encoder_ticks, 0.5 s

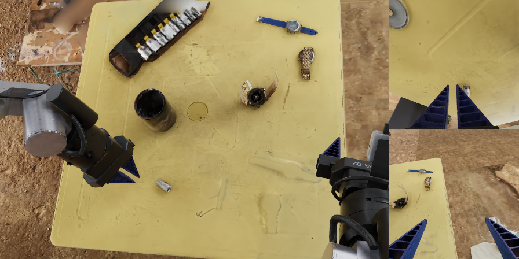R joints 2 -8 2 -120 -14 56 -95, 440 -203 166, 80 16 -57, 18 -98 -2, 103. L joints -47 72 -83 -104 82 39 -20, 233 233 41, -6 -25 -97, 94 -34 3, 14. Camera 209 -135 857, 20 32 -93, 40 -89 -22
2066,1951,2073,683,1888,2681,963,103,1518,2866,1099,870,2977,2487,1816,14

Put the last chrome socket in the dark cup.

2066,1951,2073,683,1888,2681,963,103,1512,2799,1107,916,3017,2464,1736,13
